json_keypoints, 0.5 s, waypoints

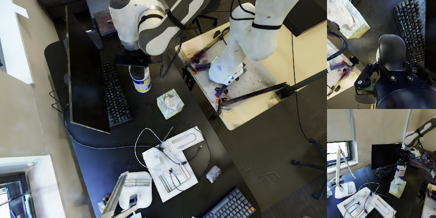R 454 -197 223, -2 0 -100, 83 -56 -1, 69. Camera 562 235 873, -16 -24 -96, -87 49 2
{"arm": {"points": [456.4, -196.9, 343.4, 417.8, -172.2, 224.0, 491.0, -221.9, 222.8]}}

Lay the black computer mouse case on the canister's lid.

{"arm": {"points": [458.7, -194.4, 342.8, 439.1, -181.3, 222.7, 479.0, -207.5, 222.9]}}
